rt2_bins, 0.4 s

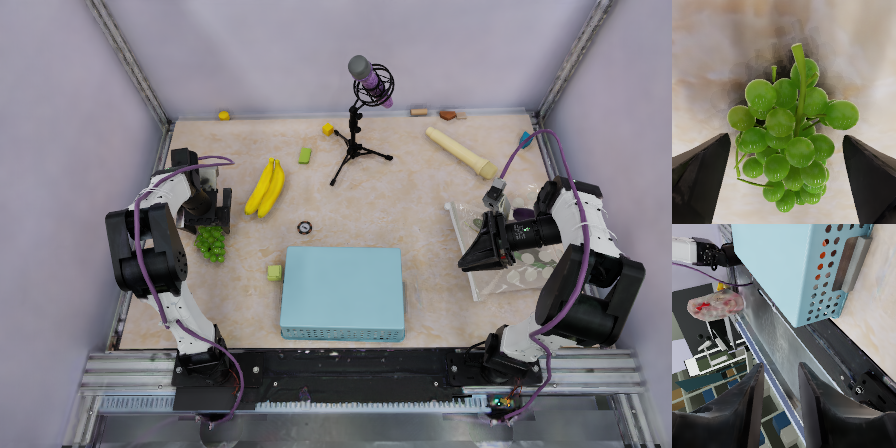R 180 -231 183, 3 88 -48, 5 -48 -88, 25. L 349 370 33, 23 1 -97, 2 -100 -1, 84. Camera -159 13 964, 48 3 -87, 0 -100 -3

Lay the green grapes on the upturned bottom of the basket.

0 128 128 128 128 128 128 184 128 128 127 128 128 128 9
